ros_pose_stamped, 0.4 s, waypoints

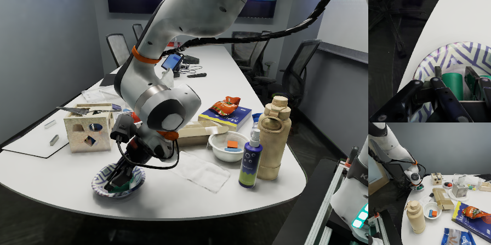R 539 355 37, 36 57 -74, 77 -62 -11, 37. Camera 71 567 467, 60 -66 -44, -73 -68 3
pose: {position: {x: 0.5388, y: 0.3549, z: 0.0365}, orientation: {x: -0.849, y: -0.385, z: -0.301, w: 0.201}}
gripper: {position: 0.0367}

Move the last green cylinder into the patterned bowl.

pose: {position: {x: 0.5328, y: 0.3475, z: 0.1044}, orientation: {x: -0.849, y: -0.385, z: -0.300, w: 0.202}}
gripper: {position: 0.0369}
